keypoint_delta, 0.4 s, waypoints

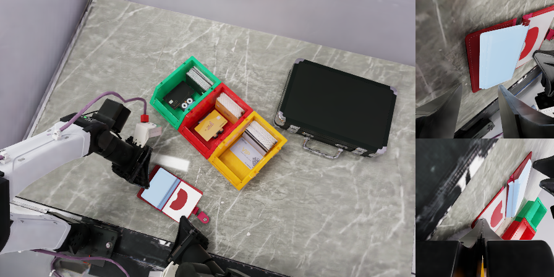R -68 753 -23, -61 60 53, -45 -80 39, 0. L -178 736 93, 53 82 -24, 69 -58 -43, 49. Camera 766, 0 96 27, 100 0 0

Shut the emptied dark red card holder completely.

R503505500506507496505508497 L516504490503497498497502502
